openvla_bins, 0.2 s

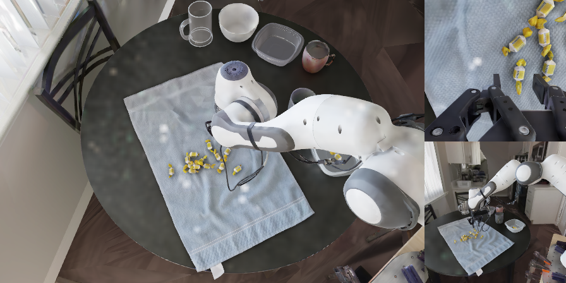R 46 -24 1202, -1 44 90, -96 23 -13, 43. Camera 1116, 0 -46 -89

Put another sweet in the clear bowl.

124 129 130 128 128 128 127
